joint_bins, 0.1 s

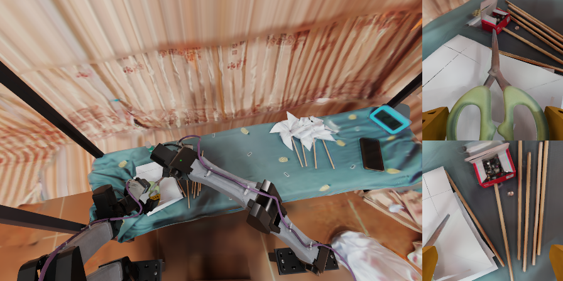R joints 55 142 136 -69 13 61, 335 114 105, 33 9 -94, -10 -99 -13, 92. L joints 12 80 16 16 44 38, 285 252 56, 62 -58 -53, -69 -72 0, 75. Camera 46 20 835, 50 -3 -87, -8 -100 -1

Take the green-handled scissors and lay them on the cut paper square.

128 128 129 127 128 128 255 128 128 128 128 128 128 153
